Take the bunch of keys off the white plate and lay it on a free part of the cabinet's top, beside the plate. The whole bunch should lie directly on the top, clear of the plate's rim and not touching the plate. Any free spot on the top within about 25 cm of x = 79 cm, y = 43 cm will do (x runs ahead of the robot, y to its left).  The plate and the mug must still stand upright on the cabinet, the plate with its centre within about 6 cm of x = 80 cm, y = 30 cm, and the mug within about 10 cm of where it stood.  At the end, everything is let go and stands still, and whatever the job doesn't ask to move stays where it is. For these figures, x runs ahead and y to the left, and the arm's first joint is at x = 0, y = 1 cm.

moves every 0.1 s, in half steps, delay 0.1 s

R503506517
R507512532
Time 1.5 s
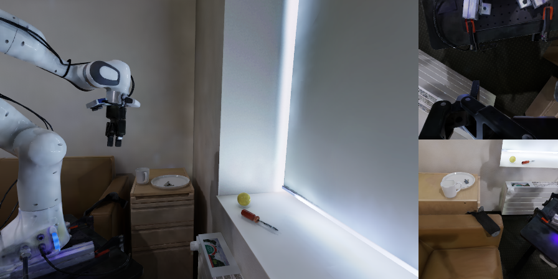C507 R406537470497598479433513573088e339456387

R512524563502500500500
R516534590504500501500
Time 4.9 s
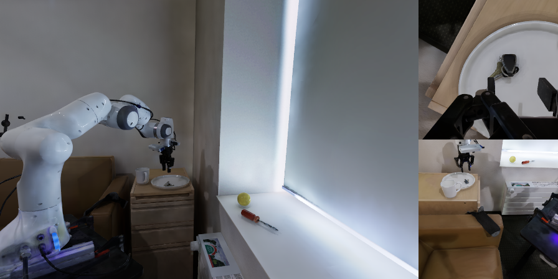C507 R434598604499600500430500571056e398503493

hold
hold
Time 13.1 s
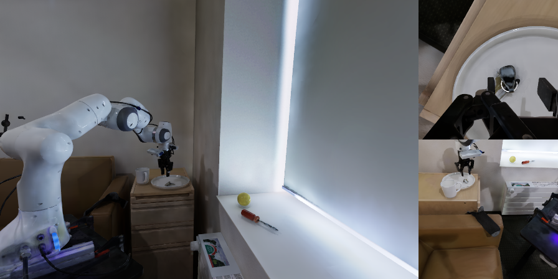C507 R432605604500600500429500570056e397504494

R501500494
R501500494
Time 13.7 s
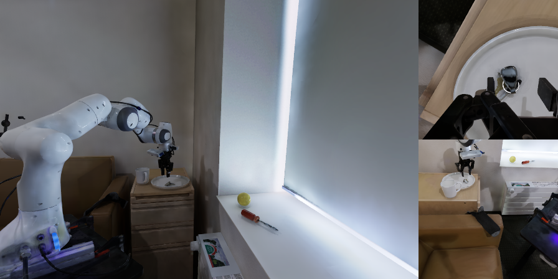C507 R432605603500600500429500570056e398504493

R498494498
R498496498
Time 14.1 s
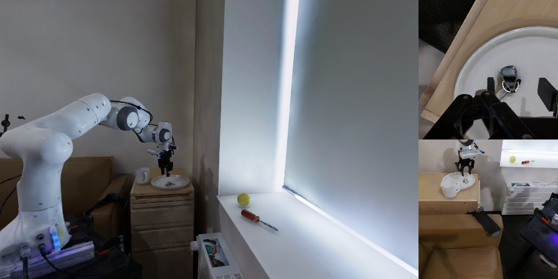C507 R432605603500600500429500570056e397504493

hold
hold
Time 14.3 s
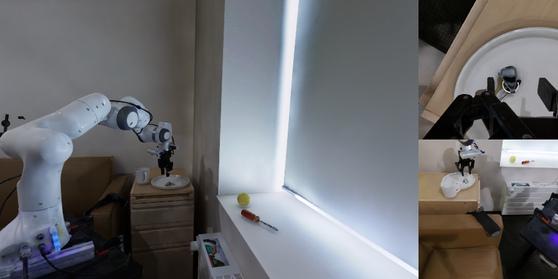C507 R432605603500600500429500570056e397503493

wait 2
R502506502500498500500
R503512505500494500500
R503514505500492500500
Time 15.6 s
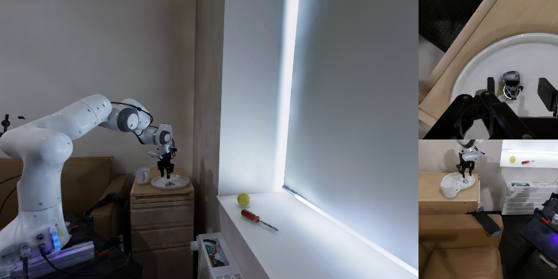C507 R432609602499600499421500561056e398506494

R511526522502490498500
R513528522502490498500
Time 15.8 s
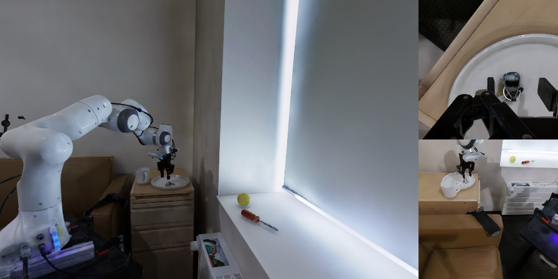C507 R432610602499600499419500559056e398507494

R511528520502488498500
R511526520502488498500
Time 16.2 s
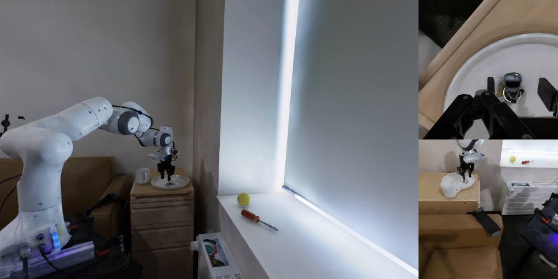C507 R433612603499600499416500555056e398509494

R509526518
R509528518
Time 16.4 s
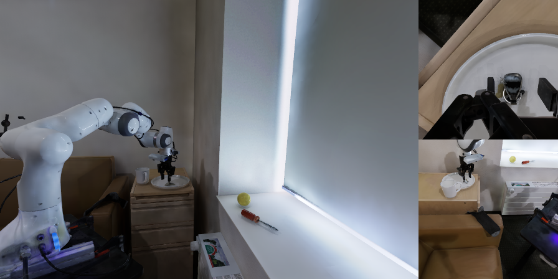C507 R433613603499600499416499554056e398510494

R509528518
R509528518
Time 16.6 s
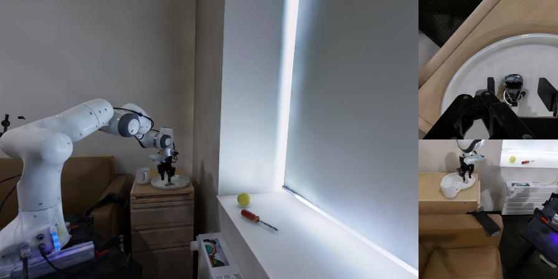C507 R433615603499600499416499554056e398511495

R509528518
R507530517
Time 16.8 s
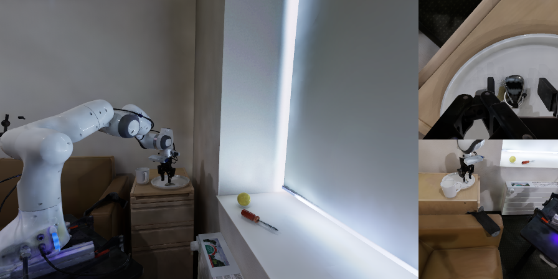C507 R433616603498600499416499554056e398512495

R507528517
R507528517
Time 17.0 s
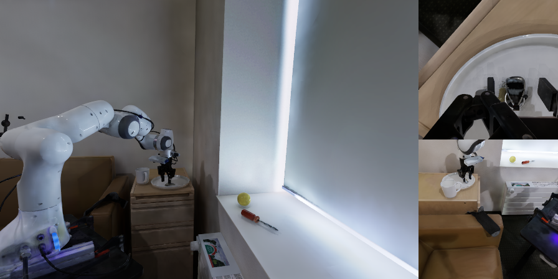C507 R433617603498600499416499554056e398513495

R507528517
R507528517
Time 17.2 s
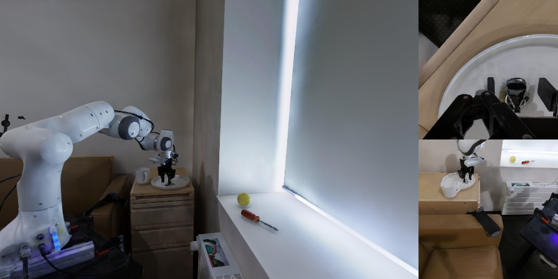C507 R433618603498600499416499554056e399514495

R507526517
R507524517
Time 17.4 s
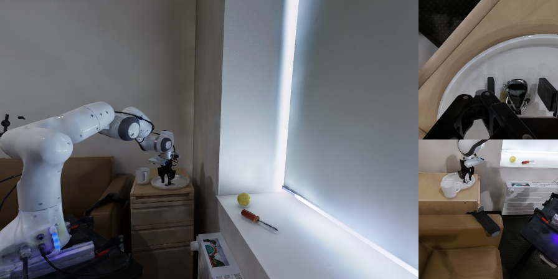C507 R433619603498600499416499554056e399515495

R505522517
R505520517
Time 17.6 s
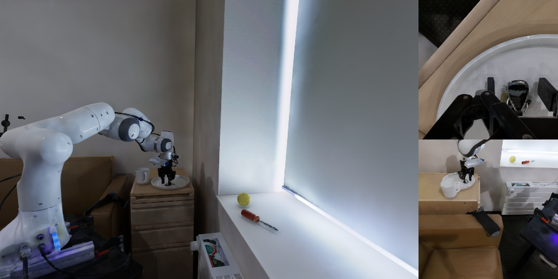C507 R433620603498600499416499554056e399516495

R505518517
R505516517
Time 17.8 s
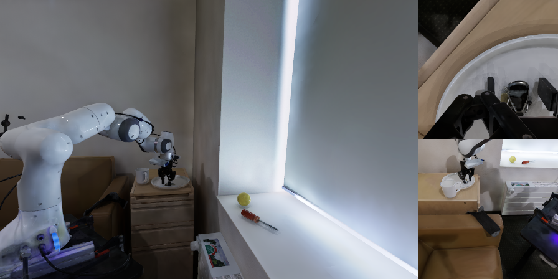C507 R433621603498600499416499554056e399516495

R505516517
R505516517
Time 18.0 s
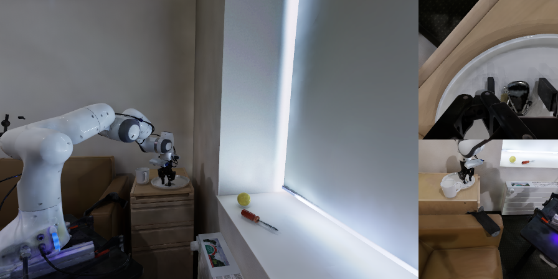C507 R433621603498600499416499554056e399517495

R506516515
R506516515
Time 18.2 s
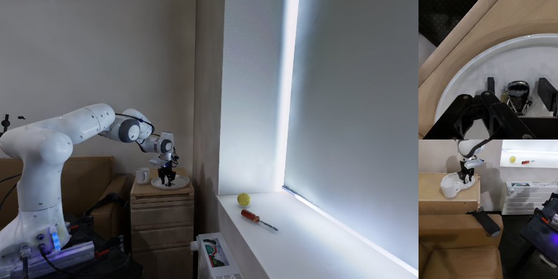C507 R433621603498600499416499554056e399517495

R506516515
R506516515
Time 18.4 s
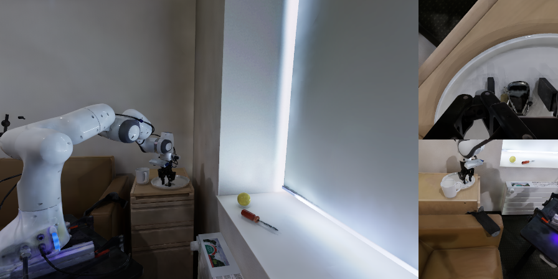C507 R433622603498600499416499554056e399518495

R504516515
R504514515
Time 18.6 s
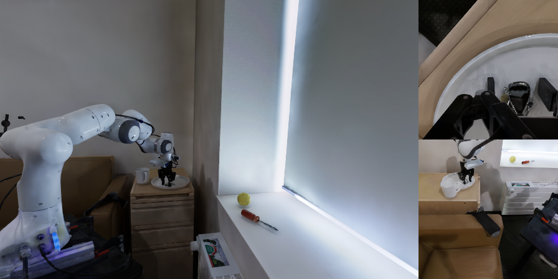C507 R433622604498600499416499554056e399518496

R500500500500500500500
hold
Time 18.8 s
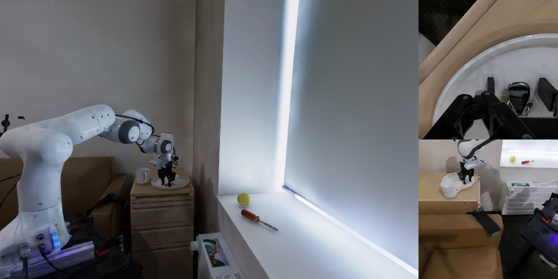C507 R433622604499600499416499554056e398518496

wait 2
R502500502
R503502507501502496500
R505502509
R504502513
R504502513
R506502511
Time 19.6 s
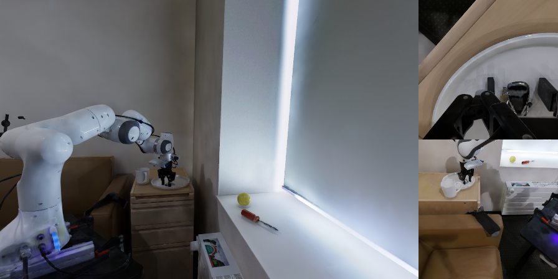C507 R433622604499600499416499554056e398519496

R507502509
R507502507
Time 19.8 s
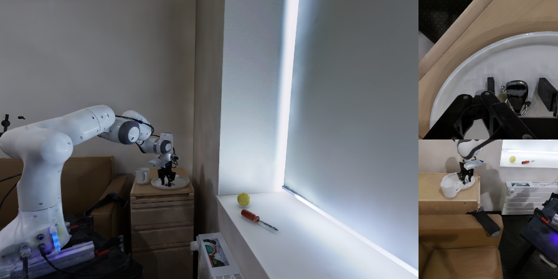C507 R433622604499600500416499554056e398519496

R507502505
R507502505
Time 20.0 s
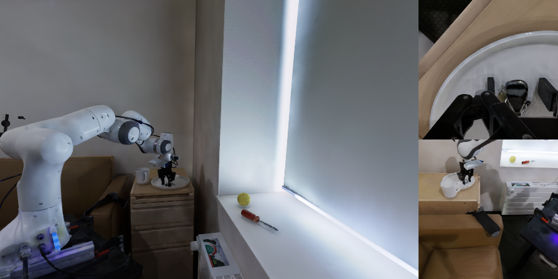C507 R433622605499600500416499554056e398519496

R505502505
R506502503
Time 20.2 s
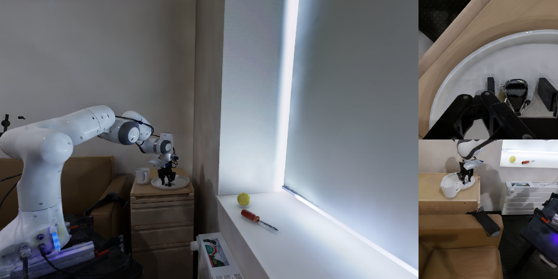C507 R433622605499600500416500554056e398520496

R506502503
R506502501
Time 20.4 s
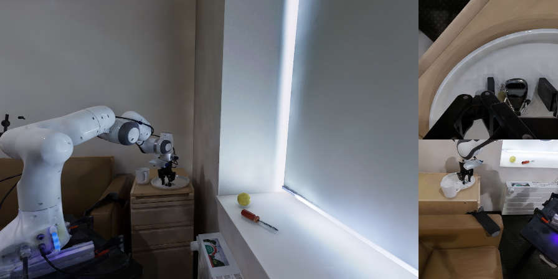C507 R433622605500600500416500554056e398520496

R504502501
R504502501
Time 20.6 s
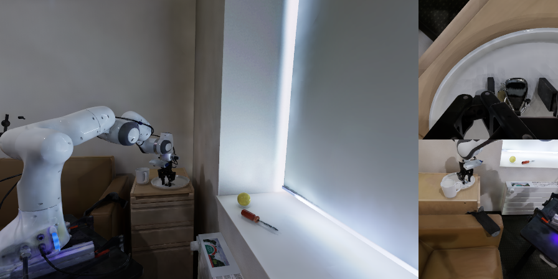C507 R433622605500600500416500554056e398520496

R504502501
R504502501
R504502501
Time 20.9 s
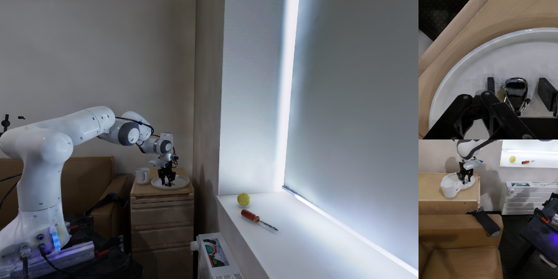C507 R433622605500600500416500554056e398520496

R504502499
R504502499
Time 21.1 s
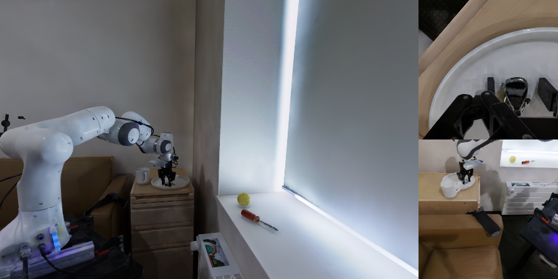C507 R433622605500600500416500554056e398521496

R504502499
R504502499
R504502499
R504502499
R504502499
R504502499500502500492
R504502499500502500492
R504502499498502500493
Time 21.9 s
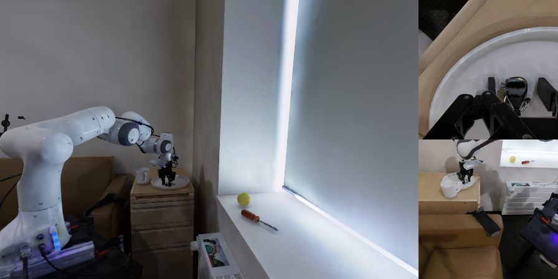C507 R434622606500600500416500554048e398521496

R500504498
R500504498
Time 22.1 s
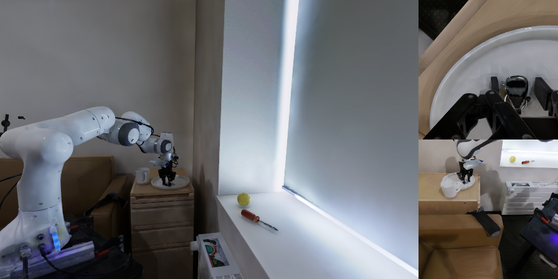C507 R434622606500600500416500554048e398521496

R500504498
R500504498
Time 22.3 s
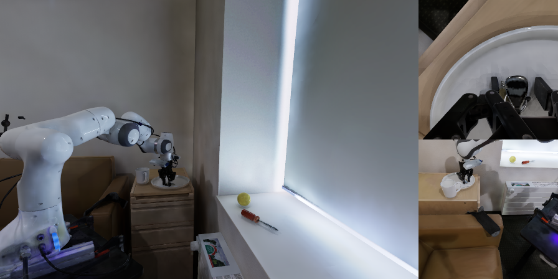C507 R434622606500600500416500554048e398521496

R500504498
R500504498
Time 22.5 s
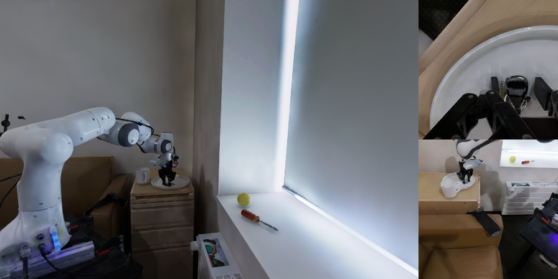C507 R434622606500600499416500554048e397522496

R500504498
R500504498
R500504498
R500504498
R500504498
R500504498
R500504498
R500504498
R500504498
R500504498
R500504498
R500504498
R500504498
R500504498
R500504498
R500504498
R500504498
R500504498
R500500498
R500496498
R500496498
R500496498
R500496498500502500460
R500496498500502500460
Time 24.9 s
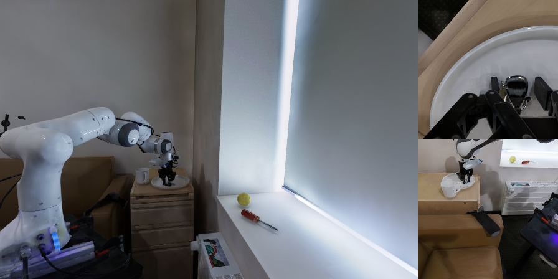C507 R434622606500600500416500554046e397522496

R501496496500502500460
R499498496500502500464
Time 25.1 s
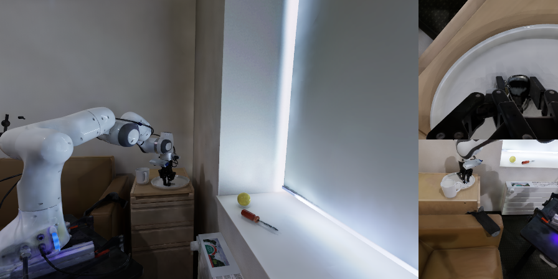C507 R434621606500600500416500554030e397522496

R497500495500500500470
R497500495500500500470
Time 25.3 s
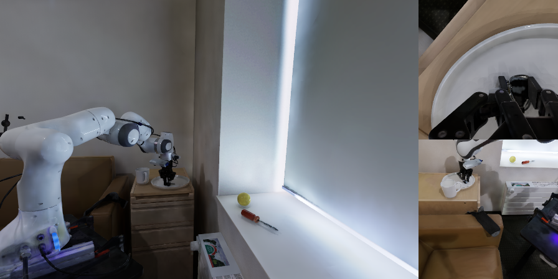C507 R434622606500600500416500554030e397522496

R497500495500500500470
R497500495
R497500495
R497500495
R497500495
R497488495
R497478495
R497456495
R497434495
